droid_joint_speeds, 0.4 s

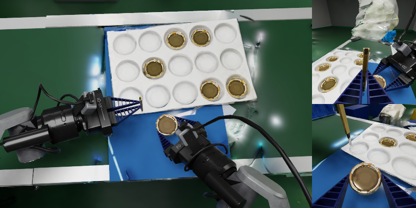R joints -5 -45 46 -112 8 17 -52, 353 -59 65, 68 59 -42, 65 -76 -1, 67. L joints -43 60 -72 -89 18 -38 56, 382 26 183, 29 -95 -7, -96 -29 1, 10. Camera 163 -17 879, 30 -1 -95, 0 -100 1

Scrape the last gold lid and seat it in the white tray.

[0.00, 0.00, 0.00, 0.00, 0.00, 0.00, 0.00, 0.75, 0.13, -0.24, 0.06, -0.37, 0.09, 0.52, 0.15, 1.00]
